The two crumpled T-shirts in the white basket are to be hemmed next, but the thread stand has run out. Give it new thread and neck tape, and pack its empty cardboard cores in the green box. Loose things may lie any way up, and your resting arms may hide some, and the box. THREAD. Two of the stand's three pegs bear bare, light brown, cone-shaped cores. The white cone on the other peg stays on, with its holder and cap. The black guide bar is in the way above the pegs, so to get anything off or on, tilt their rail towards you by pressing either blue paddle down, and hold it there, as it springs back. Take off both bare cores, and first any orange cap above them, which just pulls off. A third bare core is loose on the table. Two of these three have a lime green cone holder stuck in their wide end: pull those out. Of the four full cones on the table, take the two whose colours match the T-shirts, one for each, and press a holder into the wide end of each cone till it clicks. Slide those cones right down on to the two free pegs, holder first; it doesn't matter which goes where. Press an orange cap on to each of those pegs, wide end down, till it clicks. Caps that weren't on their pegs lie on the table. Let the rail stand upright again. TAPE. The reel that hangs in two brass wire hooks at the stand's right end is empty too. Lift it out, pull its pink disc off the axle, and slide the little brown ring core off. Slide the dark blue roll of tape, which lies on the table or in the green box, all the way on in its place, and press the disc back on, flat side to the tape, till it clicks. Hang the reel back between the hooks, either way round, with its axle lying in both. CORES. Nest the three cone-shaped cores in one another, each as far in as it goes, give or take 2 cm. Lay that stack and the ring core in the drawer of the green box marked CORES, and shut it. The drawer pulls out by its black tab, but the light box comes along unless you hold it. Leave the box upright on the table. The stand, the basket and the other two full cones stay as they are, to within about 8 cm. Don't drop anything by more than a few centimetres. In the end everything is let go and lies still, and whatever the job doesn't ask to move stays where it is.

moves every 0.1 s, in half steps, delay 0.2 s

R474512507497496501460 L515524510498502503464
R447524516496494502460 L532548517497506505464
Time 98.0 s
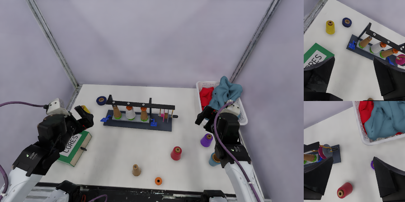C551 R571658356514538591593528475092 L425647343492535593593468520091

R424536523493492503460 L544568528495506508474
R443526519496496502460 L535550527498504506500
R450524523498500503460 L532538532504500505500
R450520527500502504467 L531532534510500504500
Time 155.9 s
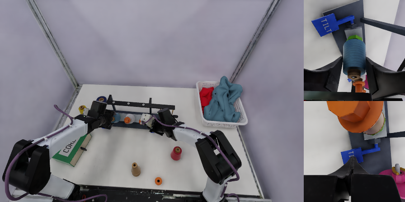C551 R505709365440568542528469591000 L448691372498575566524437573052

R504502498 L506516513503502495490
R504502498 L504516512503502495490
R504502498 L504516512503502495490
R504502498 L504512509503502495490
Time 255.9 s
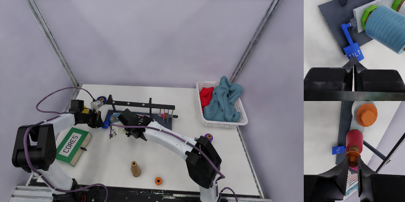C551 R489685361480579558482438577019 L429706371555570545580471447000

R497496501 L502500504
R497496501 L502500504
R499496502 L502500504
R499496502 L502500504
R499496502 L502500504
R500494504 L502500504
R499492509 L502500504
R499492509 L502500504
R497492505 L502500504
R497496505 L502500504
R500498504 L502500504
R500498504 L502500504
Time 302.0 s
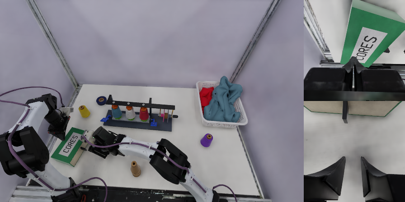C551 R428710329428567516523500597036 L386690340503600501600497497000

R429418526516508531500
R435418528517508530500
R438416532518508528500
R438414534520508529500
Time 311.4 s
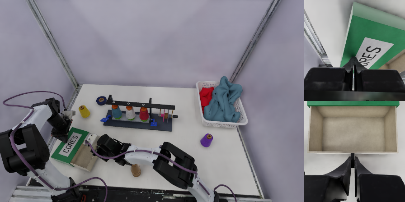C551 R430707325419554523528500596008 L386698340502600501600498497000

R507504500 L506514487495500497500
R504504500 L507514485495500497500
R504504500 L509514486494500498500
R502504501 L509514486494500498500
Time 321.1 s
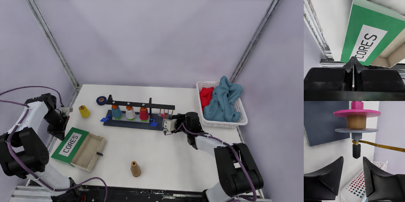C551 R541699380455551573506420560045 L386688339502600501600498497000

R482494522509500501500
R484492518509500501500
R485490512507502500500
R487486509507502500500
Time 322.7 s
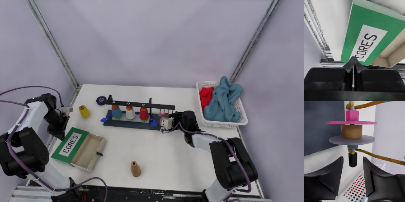C551 R538699383455548575506418557045 L386688339502600501600498497000

hold
R501502498500500500460
R501502498500500500460
R501502498500500500467
R501502498500500500483
R501502498500500500483
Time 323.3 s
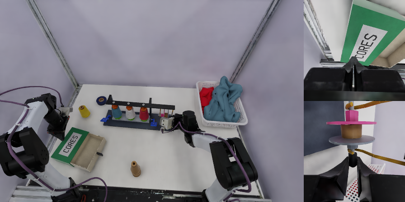C551 R538699383455549575506418557018 L386688339502600501600498497000

R501502498500500500483
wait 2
R500488496
R502476494
R501464491
R500450488
R500452493
R499460497
R497474501
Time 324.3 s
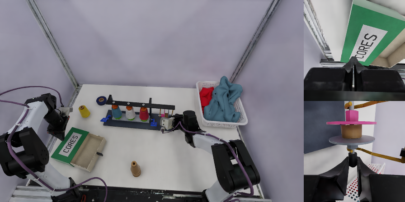C551 R539696382455549574506418558018 L386688339502600501600498497000

R498484499
R497474489
R495464478
R494458465
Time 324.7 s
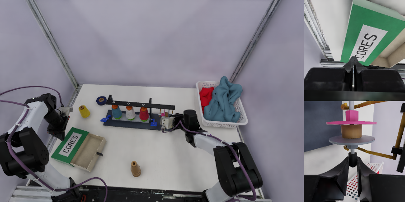C551 R539695381455550574506419558018 L386688339502600501600498497000

R493460455
R497480453
R500504451492502497490
R502508459492502497490
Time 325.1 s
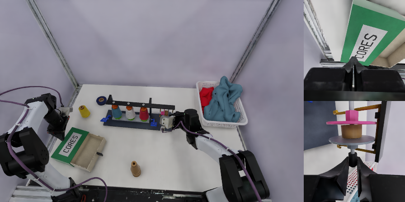C551 R537686377454546576506416554018 L386688339502600501600498497000

R502512463492502497490
R502512466494502498490
R502512466494502498490
R502512466494502498490
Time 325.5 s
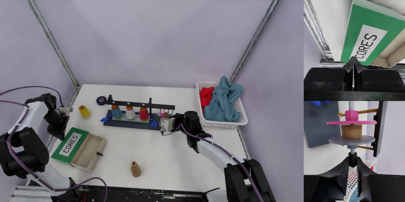C551 R537685374454546576506417555018 L386688339502600501600498497000

R501510468494500498490
R503512473494500498490
R504516479494500498490
R503520483494500498490
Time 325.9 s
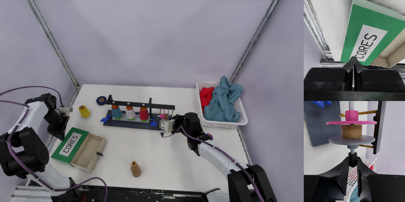C551 R537683371454546576506416555018 L386688339502600501600498497000

R503522483494500498490
R502522485494500498490
R502520485494500498490
R501516487
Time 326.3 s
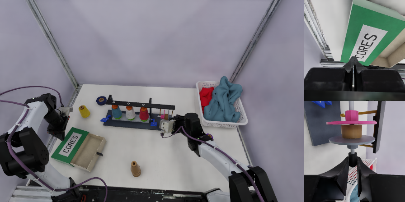C551 R537684371454547576506417555018 L386688339502600501600498497000

R501508491
hold
hold
hold
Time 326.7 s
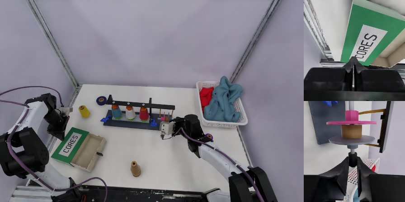C551 R537686369454549574505418557018 L386688339502600501600498497000

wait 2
R486494489500494507490 L528488504503502492540
R473490476500488514490 L557476507508504484540
R460484466502480520490 L581464513512506474540
R460482473502480520490 L578464511512506477524
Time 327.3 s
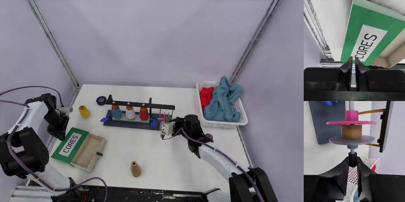C551 R536686367453548574507419558018 L389688340505600501600495496039

R453476473502478523490 L582452512514504474520
R449474473503476525490 L584444513518502471511
R441474465504474528490 L594438516520504468500
R450474474504478524490 L578442516520502472500
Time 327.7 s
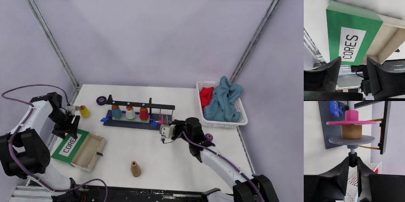C551 R532685363444545569509420559018 L398686341514599503599486493060

R443474481506478525490 L581440518520502472500
R435474483505478527490 L585438518519502470500
R426476479504476531490 L598434521521504466500
R439480485503480525490 L583440519520504472500
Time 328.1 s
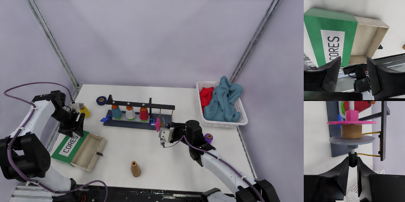C551 R525683358434539564512421560018 L409682342526596508596475490060

R430486494502484527490 L584436517521504471500
R421494502500486531490 L585434518520502468500
R406500502499486532490 L598430521522504464500
R427496504499488528490 L580436520521504471500
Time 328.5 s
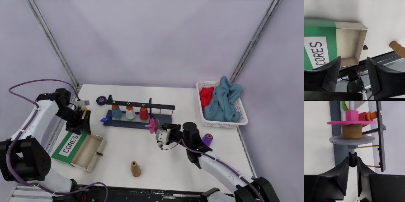C551 R515682356425531558516423562018 L420678343537592512592465485060

R428486509501492529490 L583434519522504469500
R422480515503494533490 L586430525524502466500
R405484516502492534490 L598426528526504462500
R424482516504494528490 L583432526525504468500
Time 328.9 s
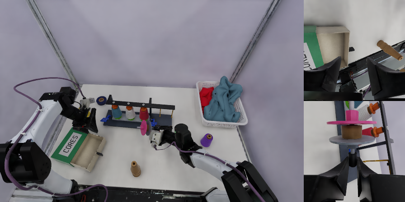C551 R503685354419526553521428567018 L430674344548587514587455482060

R426466524507496530490 L583430526526504467500
R419448534511498535490 L586426525524504466500
R407450536512498538490 L593424525526506462500
R421458528508498533490 L583428522524506466500
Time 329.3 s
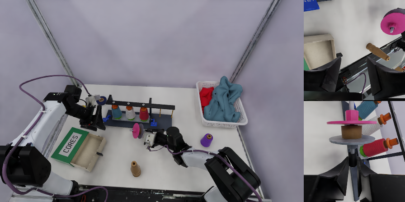C551 R492690353415521548524434571018 L441670346558580517581446478060

R433460524507498530490 L557438519521502473500
R444454526510500530490 L533450516516500482500
R444454529511500528490 L519460512513500487500
R449462525508500524490 L516464508512502489500
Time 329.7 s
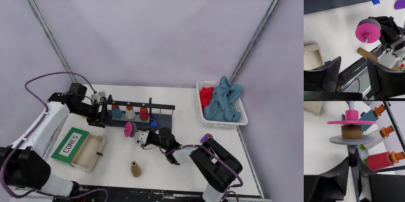C551 R481690354411512545529439574018 L449666348565573521576440474060

R458464521508500521490 L515464507514504490500
R466464521509500520490 L515464507514504490500
R468466520510500518490 L513468506513504491500
R468468520509500515490 L510472506511502493500
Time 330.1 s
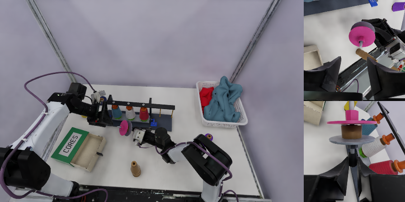C551 R476690355410507544532441574018 L450665348566572521575439474060

R469470519509502515490 L507480504508502495500
R469470519509502515490 L502492504
R477470518508502514490
R484472518509502513490 L499504502
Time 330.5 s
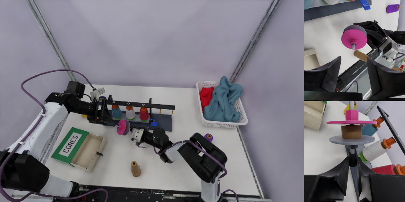C551 R472689355410504543533442575018 L452661349569568524572438470060

R488470519508502510490 L497506501
R490470520511502509490 L497506501
R490472520509502508490 L498506499
R491474518509502508490 L498506499
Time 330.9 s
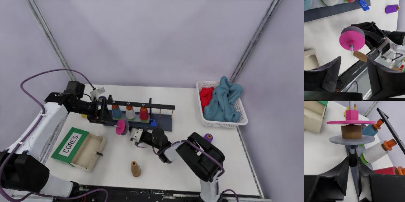C551 R471689355410503543534443575018 L452661349569568524572437470060

R492476516507502507490 L498506499
R498486511507502504490 L497506501
R500494507 L497506501
R502500504 L498504499
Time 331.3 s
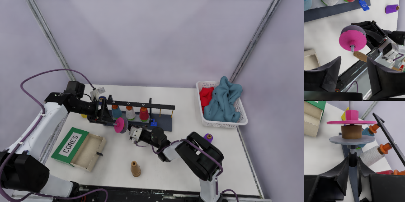C551 R470685357410498543536442573018 L452661349569568524572437470060

R502502504 L500504500
L498504499
L498504499
L498504499
L500504500
L498504499
L498504499
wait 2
L511516505
L521526508
L529536511
L521534511
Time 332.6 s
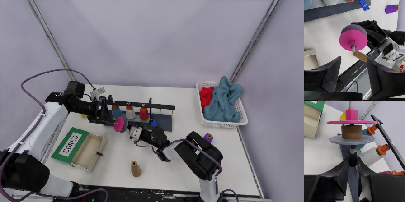C551 R470685357410498544537441572018 L453661349570568524572437469060

L518532513
L514526516
L515526514
L514528511
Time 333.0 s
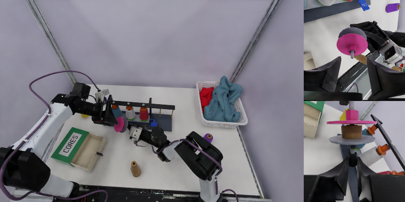C551 R470685357410498544537441572018 L456665350570568523571437469060

L514526511
L512526510
L512526510
L508522510
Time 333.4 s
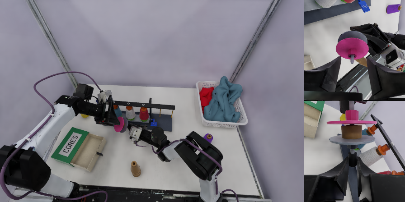C551 R470685357410498544537441572018 L458667350570568523571437469060

L505518508
L502514508
L501512506
L502514504
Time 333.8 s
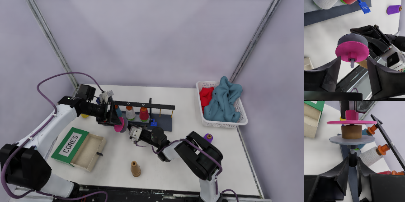C551 R470685357410498544537441572018 L459668351570568523571437469060

L501514503
L501512503
L499506502
hold
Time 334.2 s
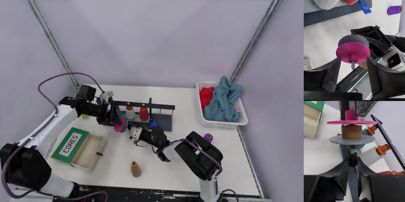C551 R470685357410498544537441572018 L459670351569568523572437470060

hold
hold
hold
hold
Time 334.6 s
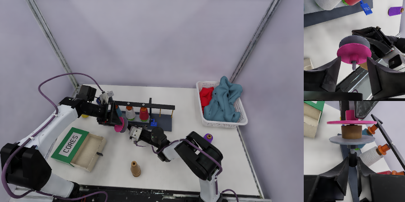C551 R470686357410498544536441572018 L459670352569568524572438470060

L501500498500500500460
L501500498500500500460
L501500498500500500460
L500498500500500500477
L500496500500500500479
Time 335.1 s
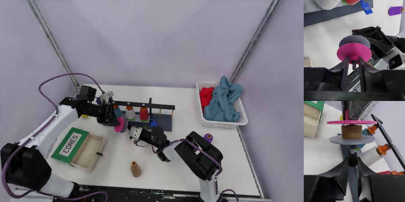C551 R470686357410498544536441572018 L459670351569569524572438470021

L500496500500500500480
L500496500500500500480
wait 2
L491490499
L483482497
L468466491
L456452484
R526490514 L447446479500500500490
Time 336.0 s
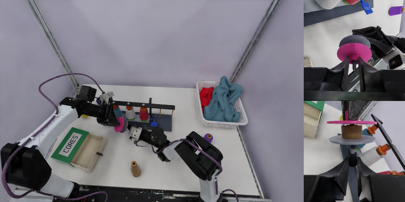C551 R469685357410498543536441572018 L459670351568569523573438471021

R552482526 L443448474501498503490
R570474535 L448452467
R587458543 L462482452497494512490
R590442538 L475514439490490520490
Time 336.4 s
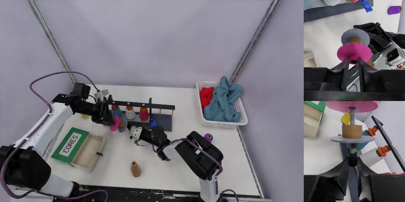C551 R472685360409499543535441573018 L453664350568569524573438473021

R569454515 L488532440488488523490
R538480493494490498490 L489554434481482526490
R512500481492490497490 L490564437479478529490
R499510476490490496490 L487554449484478525490
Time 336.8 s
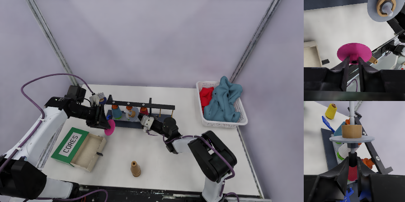C551 R486675369412495548541439568018 L450667342560576523580443479021

R496508476492492497490 L485554455486476526490
R498504477494492498490 L486554458486474529490
R498500480496494500490 L487550464488476526490
R500498481497494501490 L489554458487476528490
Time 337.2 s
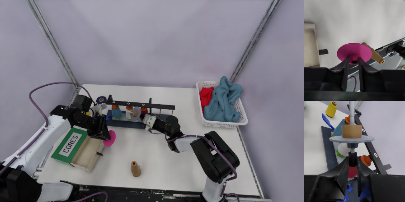C551 R486677369412498547539441571018 L450677331546587518589455493021

R500502486 L487556457489472529490
R499506490 L486548463491476525490
R498506496 L486552458487474528490
L485556460488472530490
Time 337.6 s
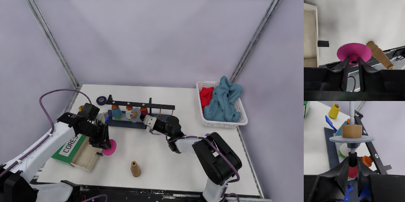C551 R486676367411498545537441572018 L450684323534593514594465502021

L486552463488474526490
L485556455487474528490
L483558456488470530490
L484550462490474527490
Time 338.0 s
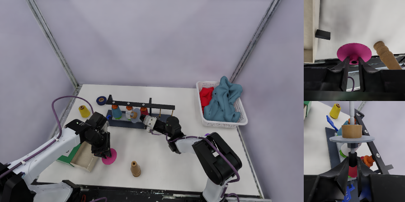C551 R487677367411498545537442572018 L450692316522597509596477513021

L487554461488476526490
L486554470490476524490
L485558472490478524490
L487550473492484521490
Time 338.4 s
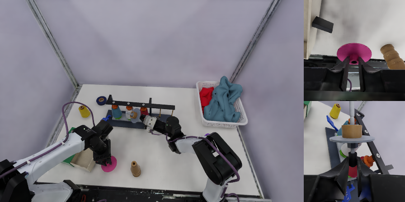C551 R486677366410498544537442572018 L449699310510599505597489523021

L488542485496486514490
L489536495499490509490
L487534499500494507490
L487532499500496507490
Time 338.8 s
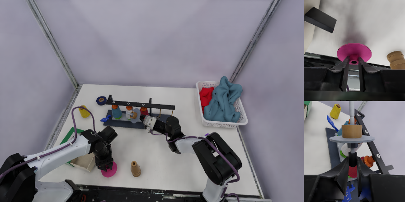C551 R486677366410498544537442572018 L450705307504600501596495529021

L487528499500496507490
L488528500500496507490
L488528497500498507490
L486526496499498509490
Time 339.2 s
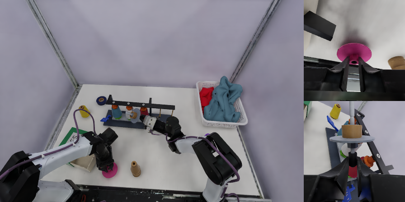C551 R486677366410498544537442572018 L450708307504600501595496530021

L486520496497498508490
L488512497498498506490
L486510496498498506490
L485508493498498506490
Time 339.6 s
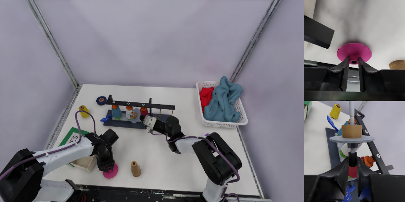C551 R486677366410498544537442572018 L450711307504600501595496530021

L485508493498498506490
L485506493498498506490
L490502496
L492502497
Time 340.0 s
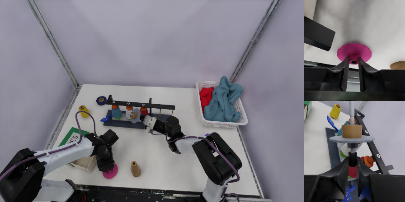C551 R486677366410498544537442572018 L449712307503600501595497530021

L494502498
L496502500
L496500500
L496500500501502503521
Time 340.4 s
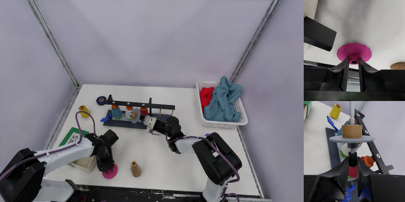C551 R486677366410498544537442572018 L449712307502600501595497531021

L496500500501502503521
L496500500501502503520
hold
L506498499
L506496499
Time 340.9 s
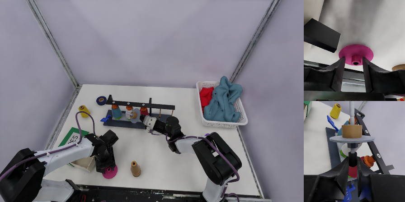C551 R486677366410498544537442572018 L448712307500600502595499531041

L506498499
L506498499
L506498499
L509468501499500494500
L514438504500500493500
L516424508501500491500
L533412519507500481500
L542414517509500475500
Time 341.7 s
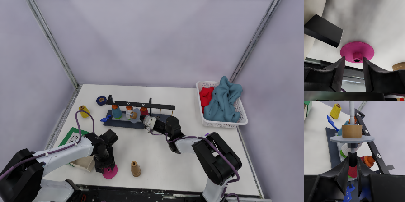C551 R486677366410498544537442572018 L448707308501600502595499531041

L548414518508500469500
L541434514506500475500
R505502477494492498490 L545432519505498473500
R510506454487484499490 L549430519508498469500
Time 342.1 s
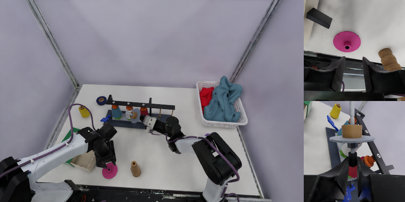C551 R486677366410498544537442572018 L454696310512599507594487530041

R517512432479478499490 L557416526511498464500
R518510438481482497490 L550430522510498469500
R523510434478480498490 L552426523510498469535
R523516429475478498490 L554424522509498468535
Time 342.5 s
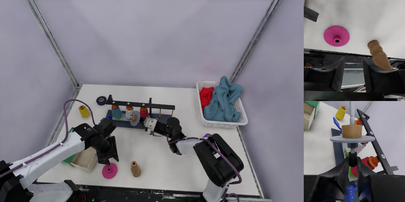C551 R486677360407500537531445577017 L459688313522597510593476529041

R528526418469476497490 L562410529512496463525
R526526436473482495490 L552424526510496469500
R526522436473480495490 L553424524510496466500
R526524432472480496490 L557418526511498464500
